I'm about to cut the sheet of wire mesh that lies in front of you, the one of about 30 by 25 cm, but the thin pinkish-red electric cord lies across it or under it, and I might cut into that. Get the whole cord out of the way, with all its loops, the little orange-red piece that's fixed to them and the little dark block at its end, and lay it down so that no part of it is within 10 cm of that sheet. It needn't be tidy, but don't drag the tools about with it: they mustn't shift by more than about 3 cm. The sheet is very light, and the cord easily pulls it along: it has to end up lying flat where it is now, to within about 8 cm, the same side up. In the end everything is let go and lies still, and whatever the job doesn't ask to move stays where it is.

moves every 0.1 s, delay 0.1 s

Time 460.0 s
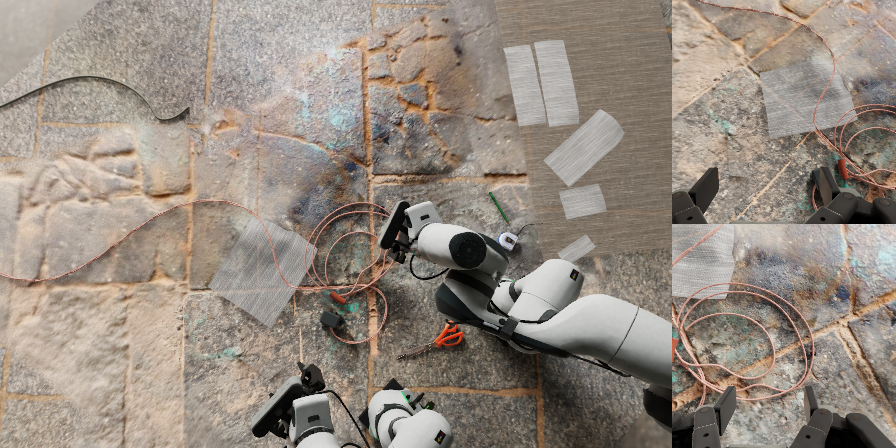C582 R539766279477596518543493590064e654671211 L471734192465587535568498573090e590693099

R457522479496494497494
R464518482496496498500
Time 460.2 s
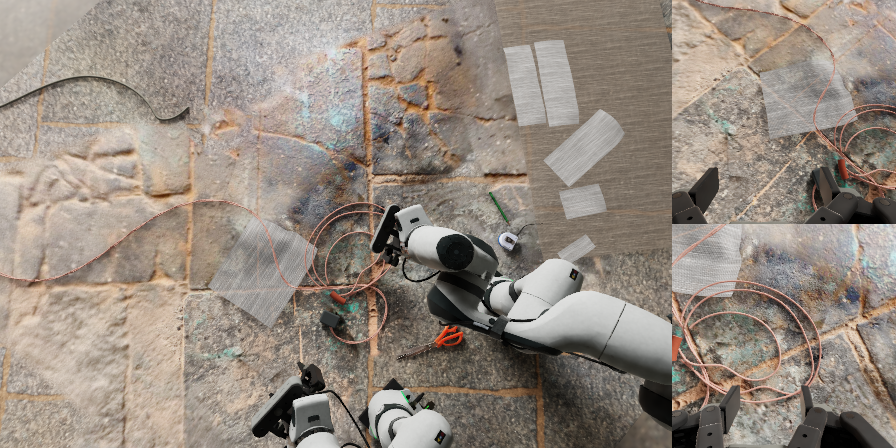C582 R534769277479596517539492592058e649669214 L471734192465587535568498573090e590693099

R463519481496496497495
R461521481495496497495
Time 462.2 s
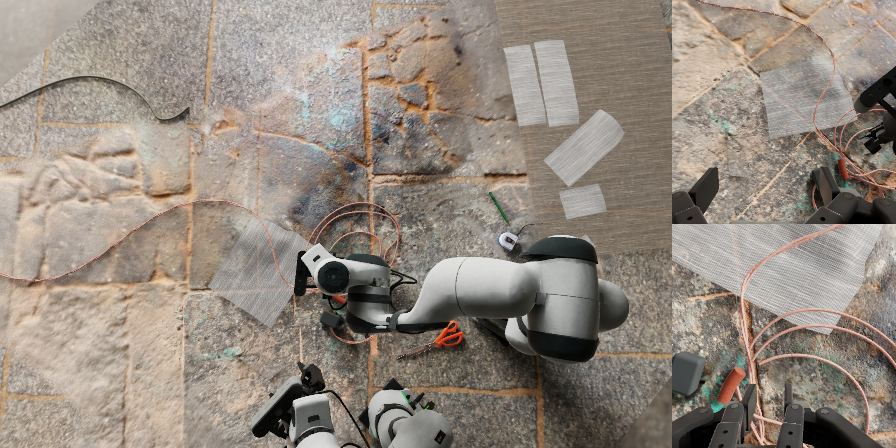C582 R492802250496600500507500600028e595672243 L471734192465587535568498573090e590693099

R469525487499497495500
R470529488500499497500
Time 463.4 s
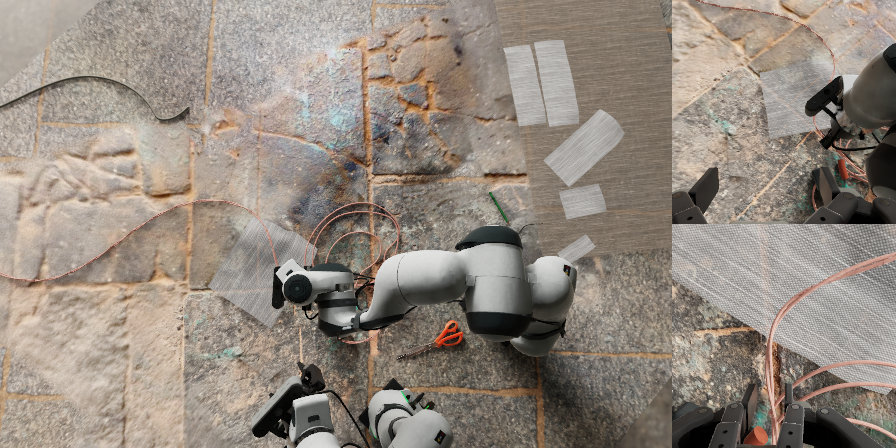C582 R478821241501600497503503600029e575687249 L471734192465587535568498573090e590693099

R488509501503500501500
R488510501
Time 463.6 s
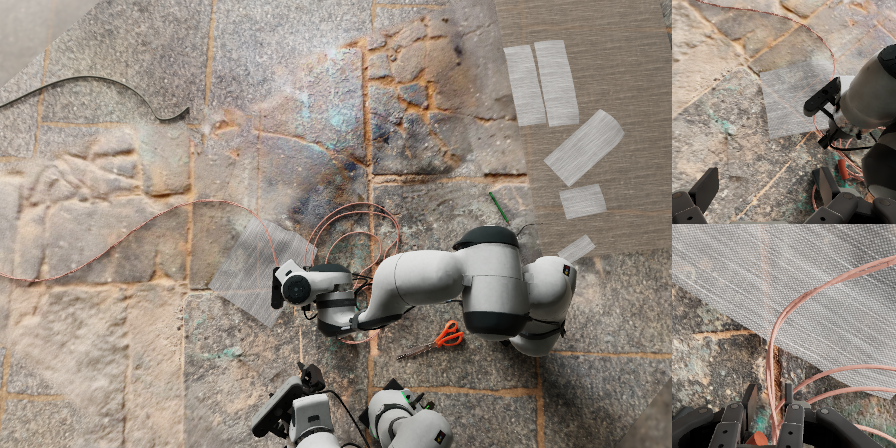C582 R478822240501600497503502600029e574688249 L471734192465587535568498573090e590693099

R489508502
R490505502
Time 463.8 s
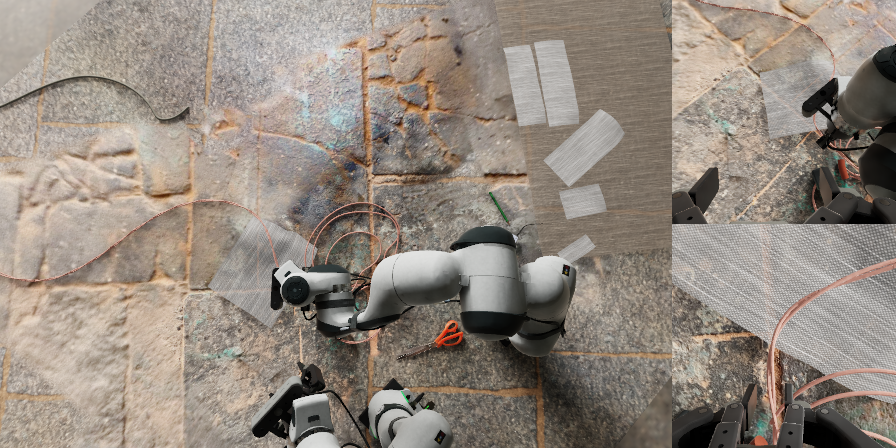C582 R477823240501600498502502600029e573688249 L471734192465587535568498573090e590693099

R491503503
R492501503503501501500
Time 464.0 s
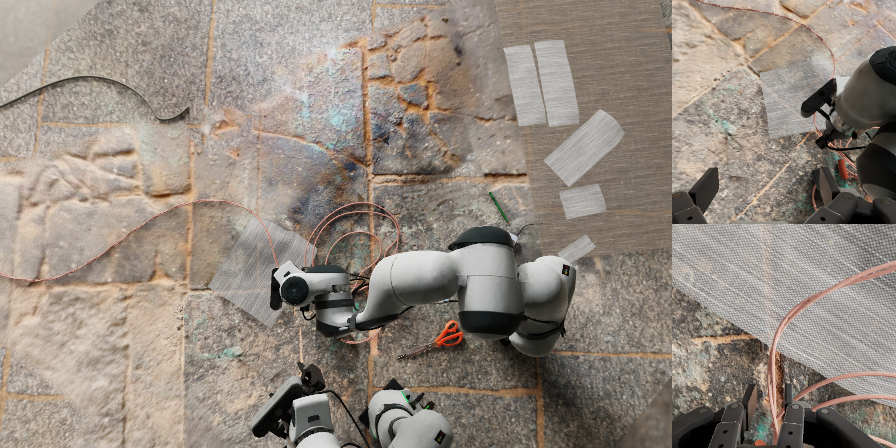C582 R477824240501600497502503600029e573689249 L471734192465587535568498573090e590693099

R493501504503501501500
R493501504503501501500
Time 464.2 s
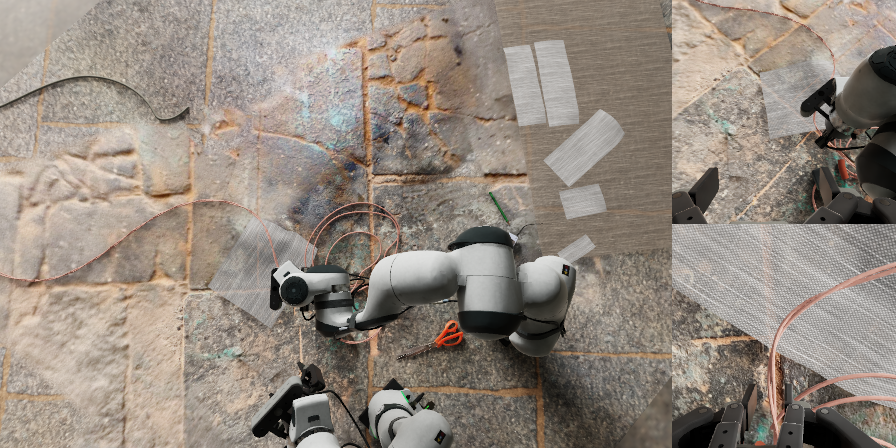C582 R476824240501600498503502600029e572689249 L471734192465587535568498573090e590693099

R495501502
R496501501
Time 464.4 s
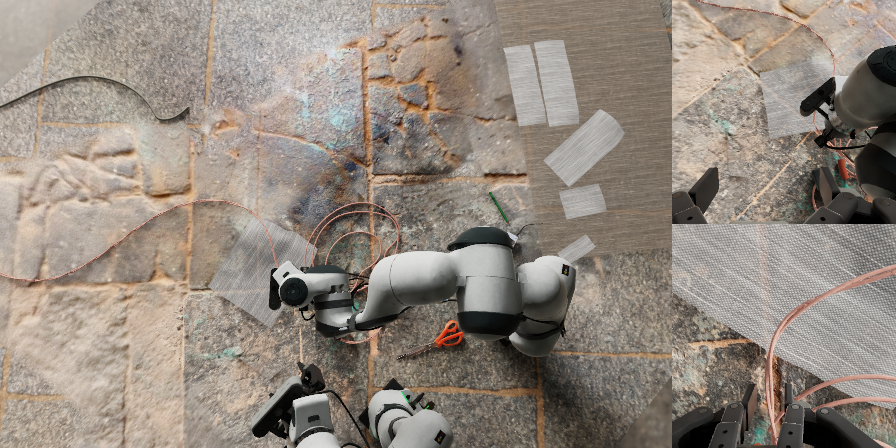C582 R475824241500600500503500600029e572689248 L471734192465587535568498573090e590693099

R498501500
hold
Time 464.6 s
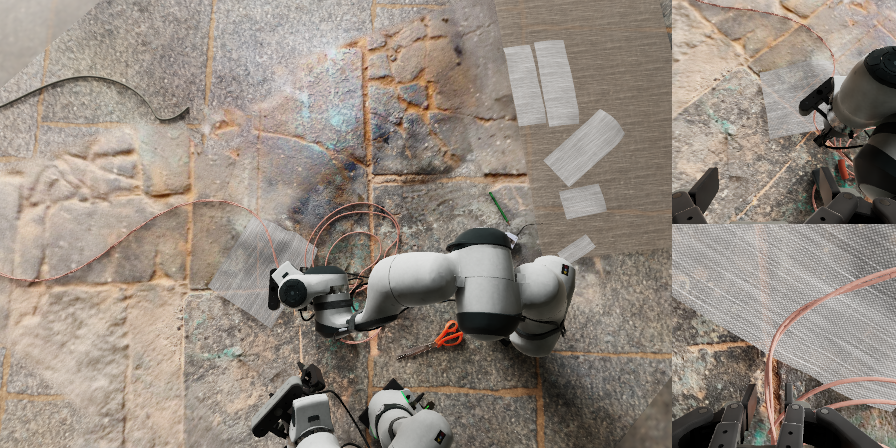C582 R475824240500600500503500600029e572690248 L471734192465587535568498573090e590693099

hold
hold
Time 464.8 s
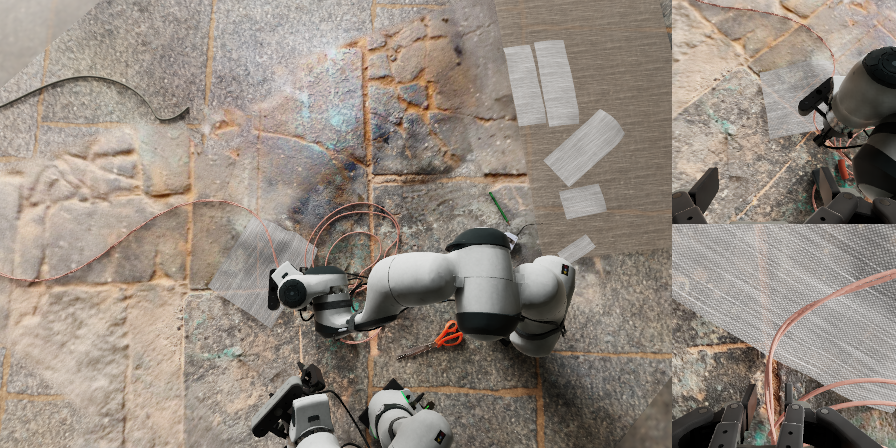C582 R475825241500600500503500600029e571690248 L471734192465587535568498573090e590693099

hold
R501502499
R502505499499499500500
R502507498
R503509497499498500500
R503510497500497500500
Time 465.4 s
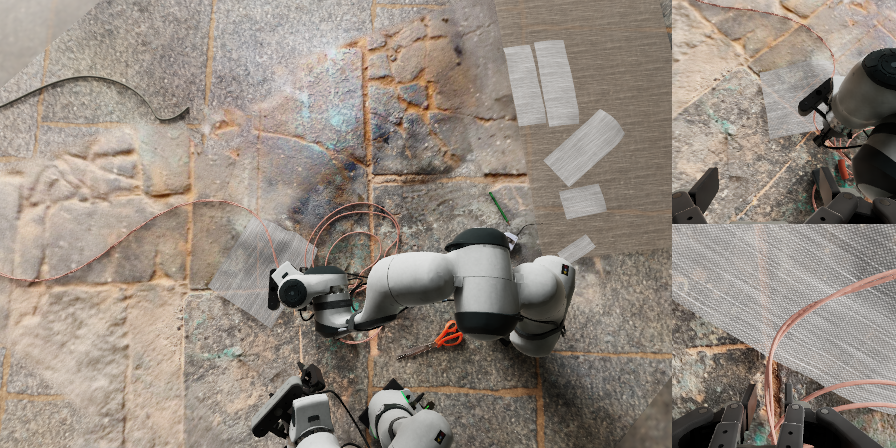C582 R475826240500600500503500600029e571690248 L471734192465587535568498573090e590693099

R503509497500497500500
R504508497500497500500
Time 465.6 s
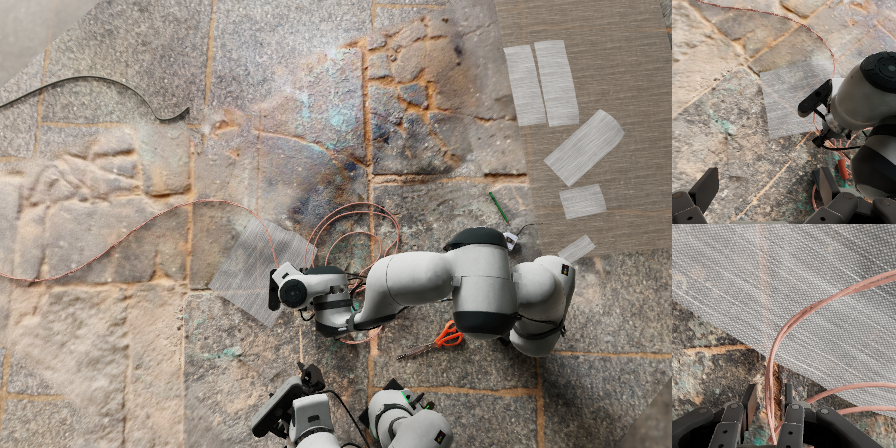C582 R475827240500600500502500600029e570691248 L471734192465587535568498573090e590693099

R504508497499497500500
R504507498499497501500
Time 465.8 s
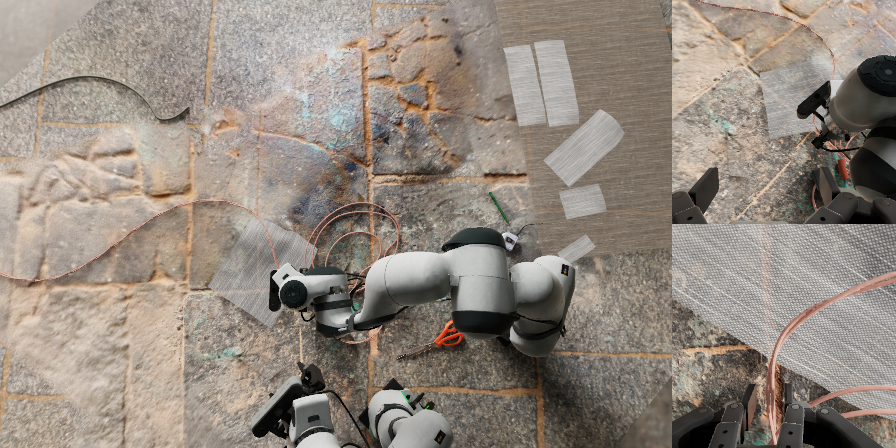C582 R475828239500600500502500600029e570692249 L471734192465587535568498573090e590693099

R505508498500497500500
R505508498500497500500
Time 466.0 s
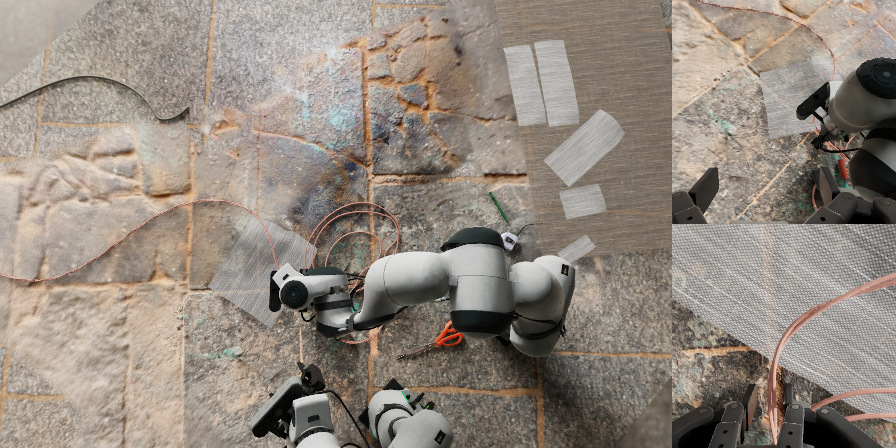C582 R475829239500600500501500600029e569692249 L471734192465587535568498573090e590693099

R506508499
R505508499
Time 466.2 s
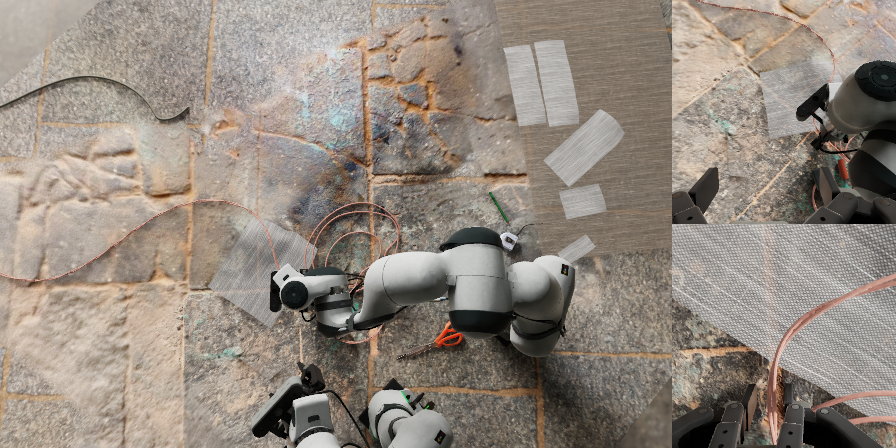C582 R475831239500600500500500600029e569693249 L471734192465587535568498573090e590693099

R505507500
R504507500
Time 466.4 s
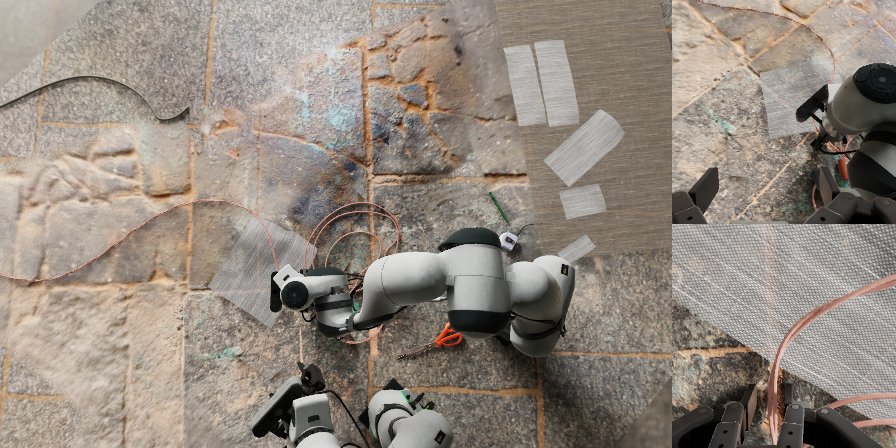C582 R475831239500600500500500600029e569693249 L471734192465587535568498573090e590693099

R504508500
R500500500500500500500
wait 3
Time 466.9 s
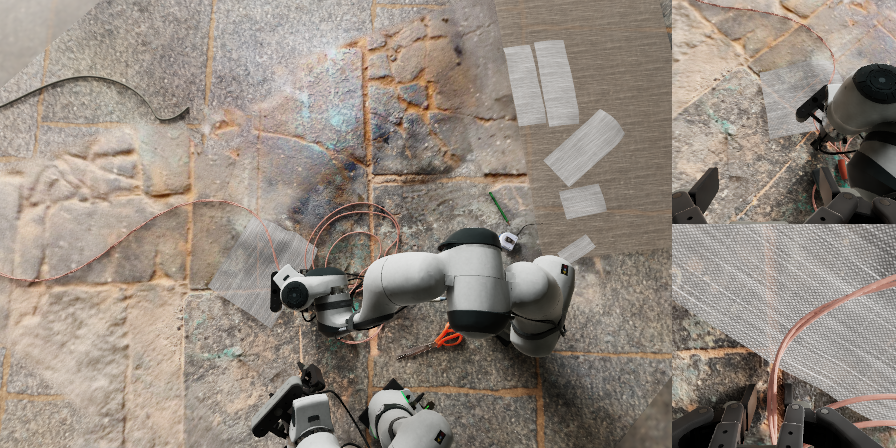C582 R475831239500600500500500600029e569693248 L471734192465587535568498573090e590693099

hold
R501501500
R501502499
R501502499500500500472
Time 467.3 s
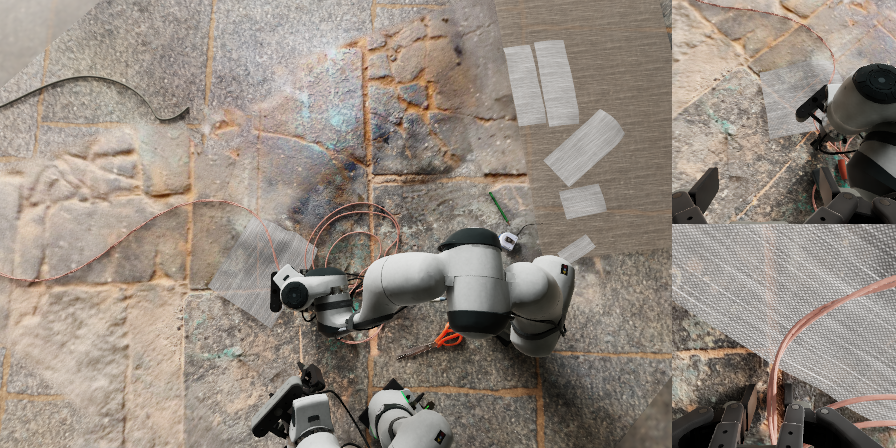C582 R475831239500600500500500600029e569693248 L471734192465587535568498573090e590693099

R501502499500500500472
R501502500500500500473
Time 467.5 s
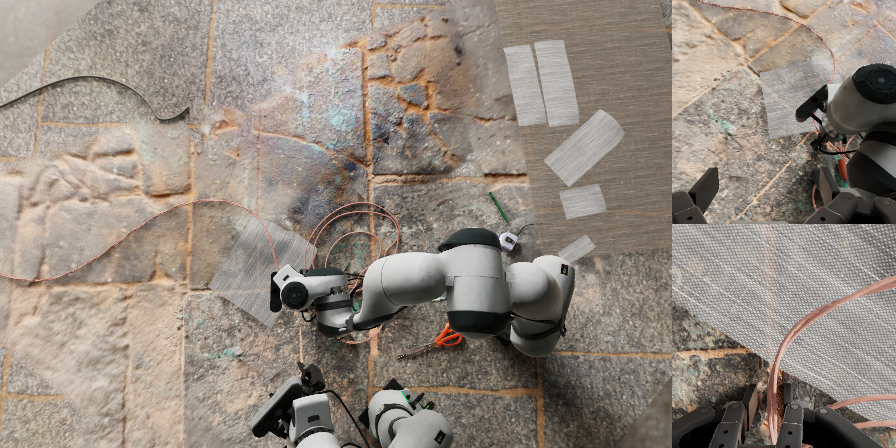C582 R474831239499600500500500600010e568693248 L471734192465587535568498573090e590693099

R502503501500500500490
R502502501499500500495
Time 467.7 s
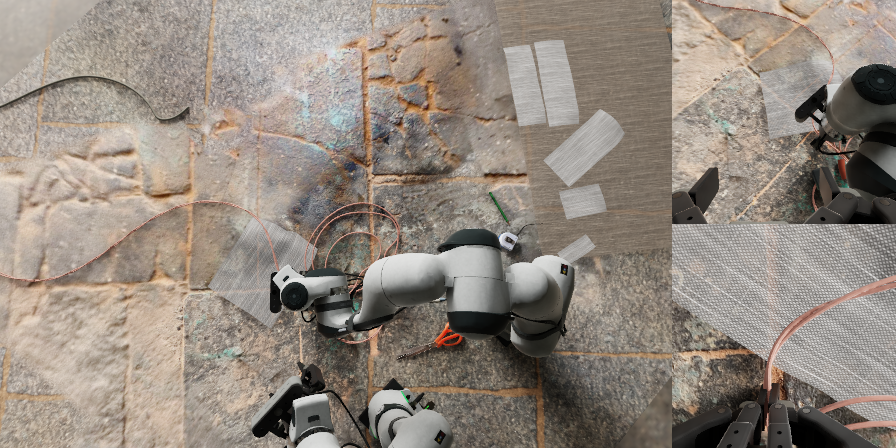C582 R475831239499600500500500600005e568693248 L471734192465587535568498573090e590693099

R502502501499500500495
R502502501499500500495
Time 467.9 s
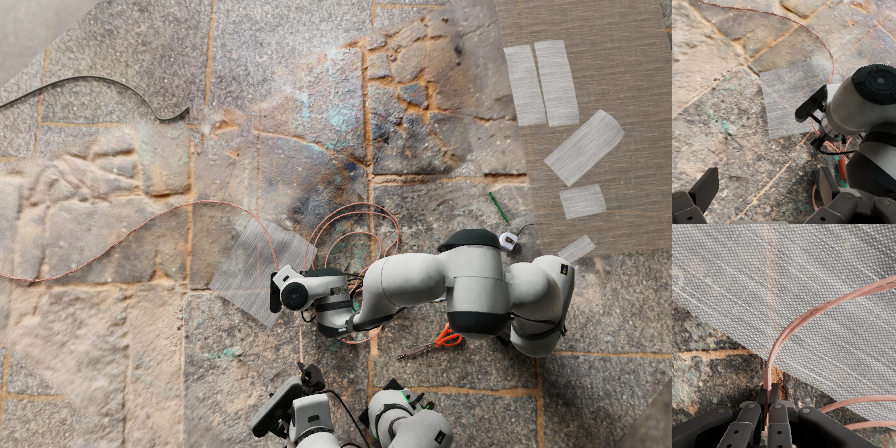C582 R474831239499600500500500600005e568693248 L471734192465587535568498573090e590693099

R502502501
R502502501
R502502501
R502502501
R502493502
R502484503
R502465505
R502446507
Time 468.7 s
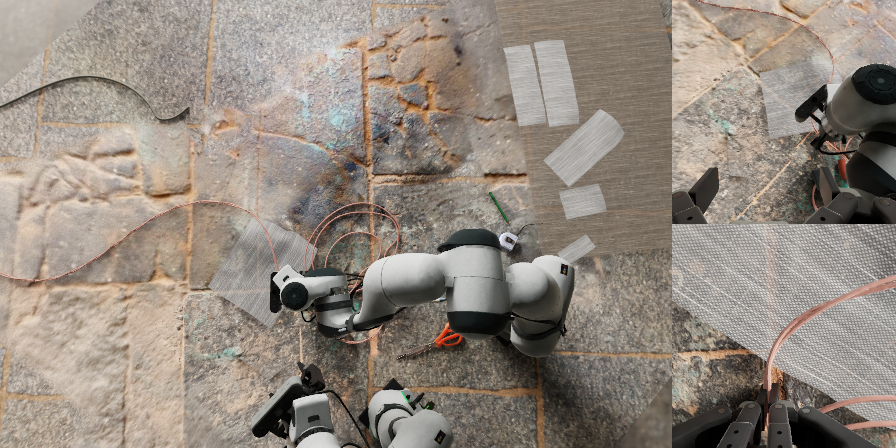C582 R474831239499600500500500600005e569693248 L471734192465587535568498573090e590693099

R504427509
R507415508
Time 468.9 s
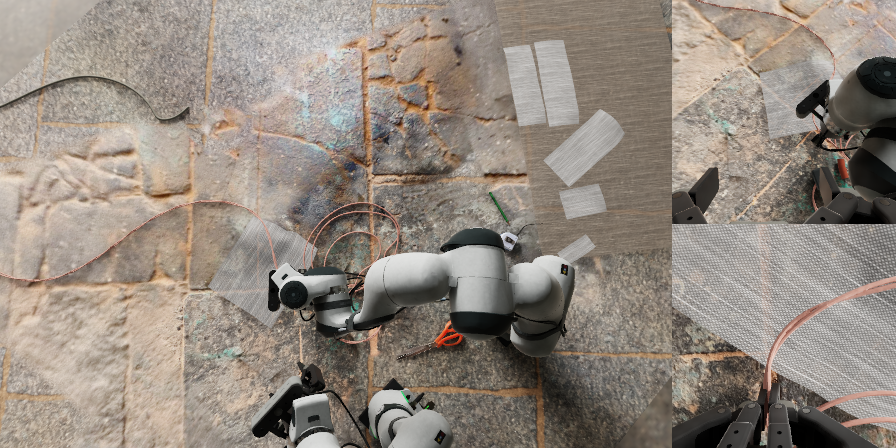C582 R473824241498600501501499600005e572690248 L471734192465587535568498573090e590693099

R511411511
R514413515
